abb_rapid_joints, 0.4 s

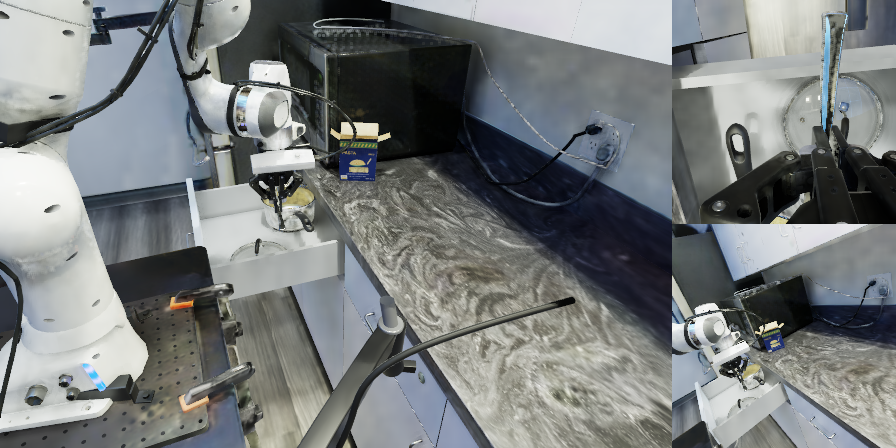R joints 14 22 24 -134 -18 153 -30, 389 343 44, -1 3 -100, -99 15 1, 8. Camera 180 -556 582, 32 78 -54, 93 -38 0
MoveAbsJ [14.5,22.3,24.3,-133.6,-17.9,153.4,-30.0], vmax, fine, tool0;
g_MoveTo 7.8;

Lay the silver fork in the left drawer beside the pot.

MoveAbsJ [24.7,29.1,22.3,-123.3,-21.1,148.3,-19.4], vmax, fine, tool0;
g_MoveTo 0.2;
